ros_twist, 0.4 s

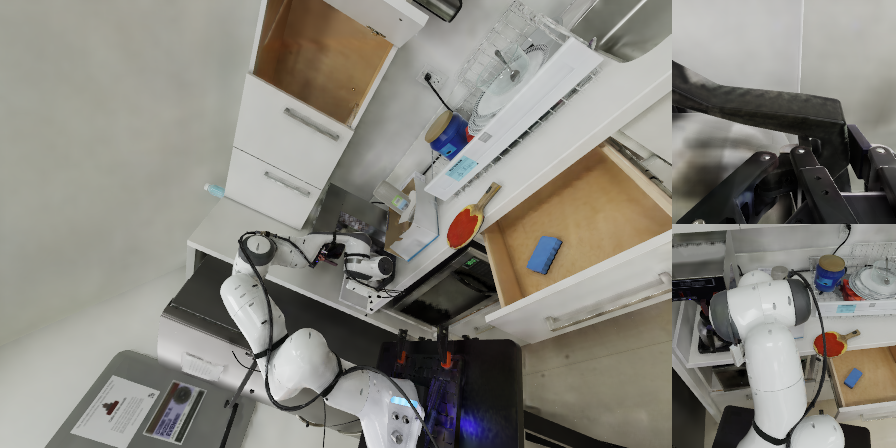R 458 414 162, 14 99 0, 0 0 100, 31. Camera -15 -772 544, 50 85 -15, 30 -34 -89

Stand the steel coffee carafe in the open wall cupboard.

twist: {linear: {x: -0.181, y: -0.069, z: 0.032}, angular: {x: 0.00, y: -0.03, z: -0.01}}
gripper: {position: 0.000}
